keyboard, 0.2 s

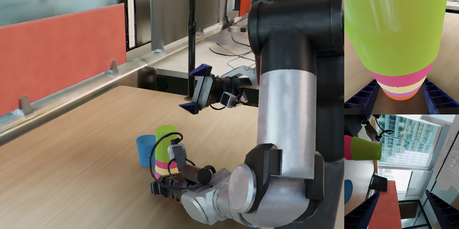R 45 385 1163, -57 -20 -80, 26 -96 6, 98. L -10 603 1004, -33 34 88, 93 0 36, 77. Camera 618, 0 37 93, 100 0 0

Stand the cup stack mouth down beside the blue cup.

L> f4 x40
